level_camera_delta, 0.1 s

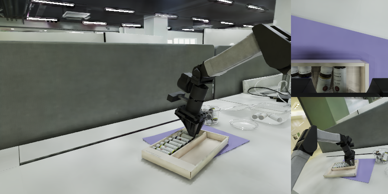R 187 306 695, -24 95 21, 68 1 73, 31. Camera 330, -1 21 98, 100 3 0

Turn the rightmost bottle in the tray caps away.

R499498501501500500499
